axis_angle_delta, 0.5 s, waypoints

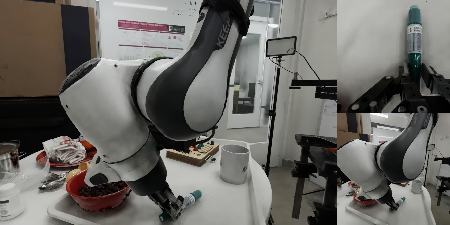R 491 154 21, -19 -47 -86, -93 37 0, 21. Camera 348 491 306, 40 -90 -17, -91 -41 0

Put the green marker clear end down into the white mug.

position: 2.6 -2.9 6.2; rotation: -0.17 -0.54 -0.83 25.0; gripper: 0.0
